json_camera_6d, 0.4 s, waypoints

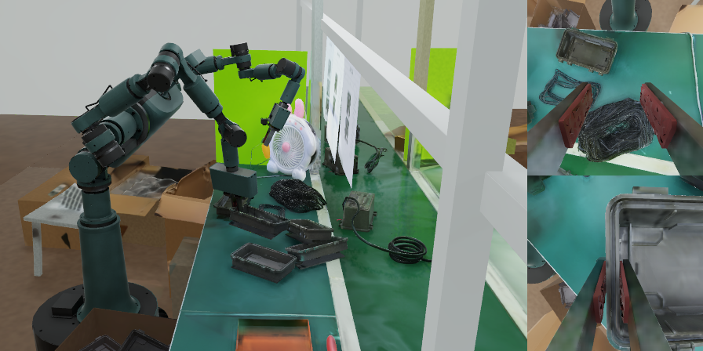R -83 108 1745, 9 88 46, 83 19 -52, 8. L 10 -128 2062, -43 89 17, -10 -24 97, 38. Camera 814, 0 -94 -34
{"right": {"position": [-0.083, 0.108, 1.745], "rotation": [0.548, -0.430, 0.717, 0.832, 0.191, -0.522], "gripper": 0.008}, "left": {"position": [0.010, -0.128, 2.062], "rotation": [-0.897, -0.398, -0.192, -0.102, -0.236, 0.966], "gripper": 0.038}}

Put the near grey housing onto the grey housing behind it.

{"right": {"position": [-0.063, 0.159, 1.620], "rotation": [0.519, -0.443, 0.731, 0.846, 0.144, -0.514], "gripper": 0.000}, "left": {"position": [0.008, -0.125, 2.061], "rotation": [-0.898, -0.399, -0.187, -0.095, -0.238, 0.967], "gripper": 0.037}}
